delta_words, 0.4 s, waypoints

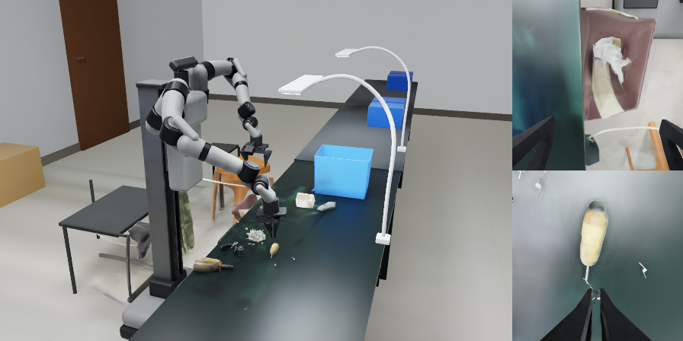R 61 754 1405, 10 99 -6, 99 -10 -8, 6. L 0 687 1976, -1 100 0, -94 -1 34, 89. Camera 833, 0 34 94, 100 0 0

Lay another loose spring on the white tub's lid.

R right 62 up 2 away 156 tipaway 2 ccw 7 tipright 3 close 6 L right 0
